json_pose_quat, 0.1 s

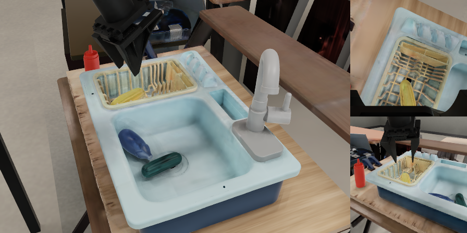R 358 14 129, 40 3 -92, 35 -93 12, 49. Camera 240 -541 460, 28 72 -63, 93 -37 -1
{"arm": {"position": [0.358, 0.014, 0.129], "rotation": [0.022, 0.960, 0.188, 0.204], "gripper": 0.049}}

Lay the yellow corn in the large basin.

{"arm": {"position": [0.359, 0.014, 0.120], "rotation": [0.022, 0.960, 0.189, 0.204]}}
